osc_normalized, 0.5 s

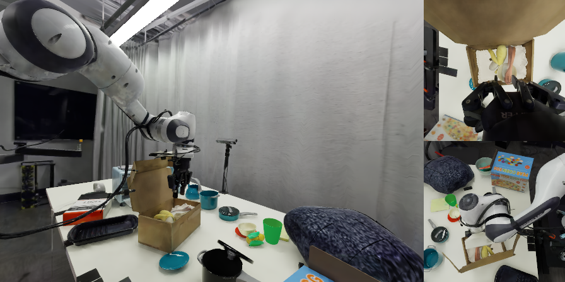R 618 191 180, -4 6 -100, 97 26 -2, 43. Camera 182 -407 444, 72 69 -4, 69 -72 4

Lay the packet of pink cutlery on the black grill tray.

[0.059, -0.007, -0.160, -0.032, 0.030, -0.117, 0.01]
